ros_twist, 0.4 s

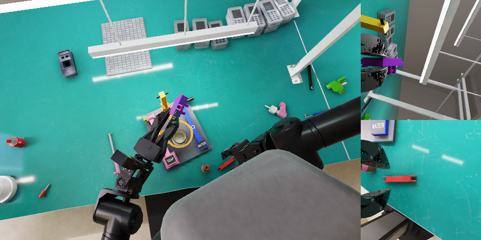R 182 -142 44, -10 24 -96, -93 -38 1, 38. L 368 32 243, 74 -67 8, -67 -70 27, 16. Camera 168 51 861, 27 -6 -96, -21 -98 0

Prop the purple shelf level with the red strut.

right_twist: {linear: {x: -0.006, y: 0.011, z: -0.050}, angular: {x: 0.00, y: 0.00, z: 0.00}}
right_gripper: {position: 0.037}
left_twist: {linear: {x: 0.000, y: 0.000, z: 0.000}, angular: {x: 0.00, y: 0.00, z: 0.00}}
left_gripper: {position: 0.000}
